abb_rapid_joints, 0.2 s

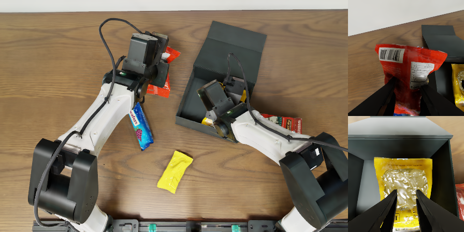R joints 33 104 56 -18 26 44, 368 -108 53, 55 -17 -82, -30 -95 0, 34. L joints -19 101 73 -20 1 0, 454 100 151, 63 -21 -75, -30 -95 1, 31. Camera 32 31 899, 34 2 -94, 1 -100 -2
T_ROB_R: MoveAbsJ [32.8,103.6,56.3,-18.2,25.9,44.4], vmax, fine, tool0;
T_ROB_R: g_MoveTo 34.1;
T_ROB_L: MoveAbsJ [-18.9,101.3,72.7,-20.1,0.6,-0.4], vmax, fine, tool0;
T_ROB_L: g_MoveTo 31.2;

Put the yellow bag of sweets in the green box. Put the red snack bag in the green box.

T_ROB_R: MoveAbsJ [29.9,108.1,60.1,-21.5,21.2,44.2], vmax, fine, tool0;
T_ROB_R: g_MoveTo 27.0;
T_ROB_L: MoveAbsJ [-18.9,101.7,73.2,-20.5,0.3,-0.5], vmax, fine, tool0;
T_ROB_L: g_MoveTo 23.9;
